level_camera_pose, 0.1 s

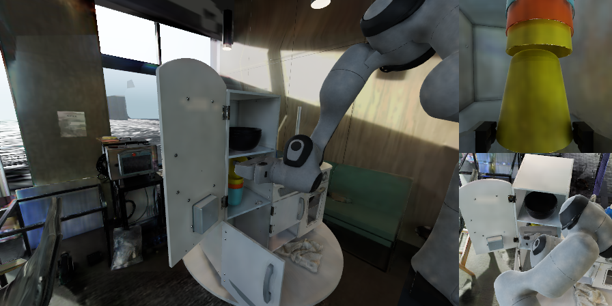R 60 191 675, -74 -3 68, -68 -1 -74, 72. Camera 755, 1 23 97, 100 -2 0
R515548419426497568432499426072

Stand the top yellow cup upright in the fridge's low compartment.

R516546416424494565435500424069
